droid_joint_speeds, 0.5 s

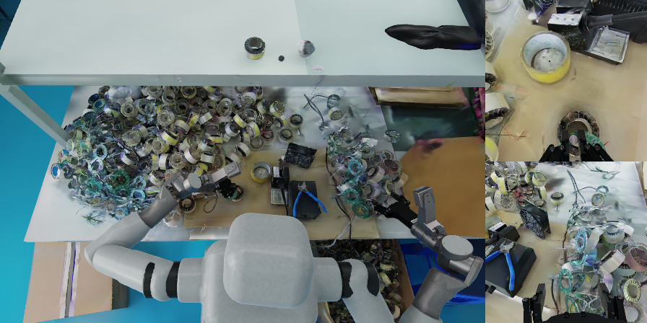R joints -55 30 81 -126 33 42 67, 259 -448 248, 76 30 -58, 36 -93 -1, 70. L joints -25 53 45 -120 -29 50 -33, 361 68 74, 22 -61 -76, -94 -34 0, 11. Camera -26 52 1165, 42 -2 -91, 0 -100 2

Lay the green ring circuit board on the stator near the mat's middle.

[0.00, 0.00, 0.00, 0.00, 0.00, 0.00, 0.00, 0.00, -0.05, -0.05, 0.05, 0.03, 0.00, 0.02, 0.02, 0.94]
